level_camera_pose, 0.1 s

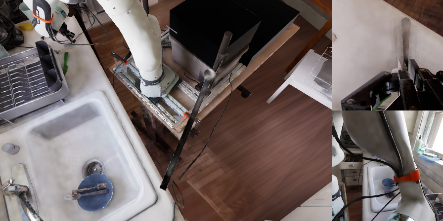R -540 880 870, 11 98 19, 86 0 -50, 12. Camera 918, 0 90 43, 100 0 0
R365720467511598519586500450012

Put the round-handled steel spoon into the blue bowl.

R384709446514598515580498440000
